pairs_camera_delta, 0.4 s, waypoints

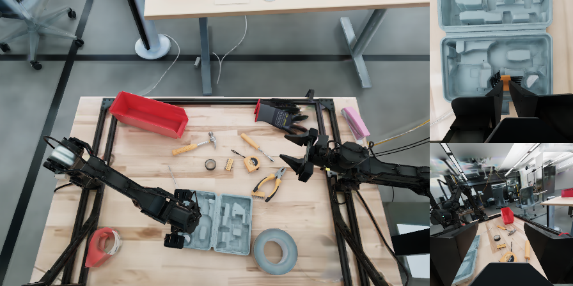R 227 12 883, -94 -32 11, 32 -72 61, 80. L -96 276 957, 32 44 84, -13 90 -42, 13. Camera 1014, -2 -43 -90

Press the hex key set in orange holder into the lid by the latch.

R: position x=+0 y=+0 z=+0 rotation rx=+0.0 ry=+0.0 rz=+0.1 | L: position x=+0 y=-1 z=-2 rotation rx=+0.1 ry=-0.2 rz=+0.3 grip=-1
